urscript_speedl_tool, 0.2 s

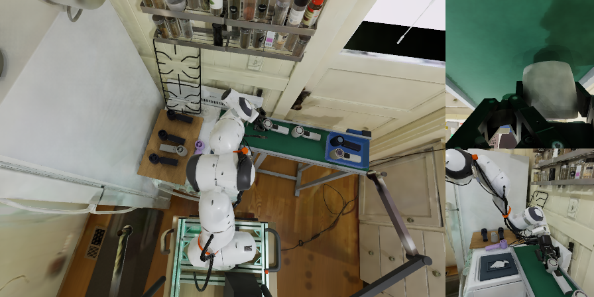R 242 1045 482, 69 70 -16, 21 1 98, 56. Camera 1152, -1 95 31, 100 1 0

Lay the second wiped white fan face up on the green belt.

speedl(in_tool([0.020, 0.001, 0.017, 0.00, -0.05, 0.00]), a=5)
rq_move(209)
